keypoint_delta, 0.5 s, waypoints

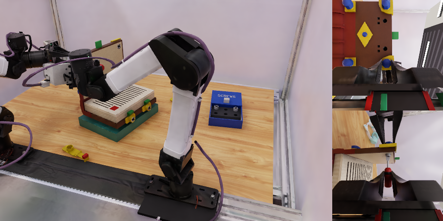R -243 366 881, -36 9 93, 7 -99 13, 21. L -318 365 950, 96 -1 27, -1 -100 0, 27. Camera 623, 0 52 86, 100 0 0

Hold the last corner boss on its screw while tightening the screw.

R499501499504478505501519499 L503501499501527502500474502
